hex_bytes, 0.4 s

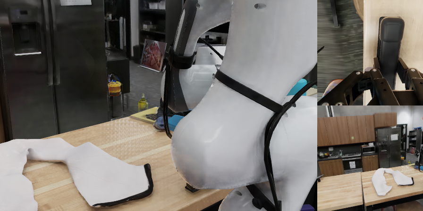R 129 468 833, 0 100 0, -64 0 77, 32. Camera 488, 0 31 95, 100 0 0

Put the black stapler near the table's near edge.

7FF8037FA800800800FFF
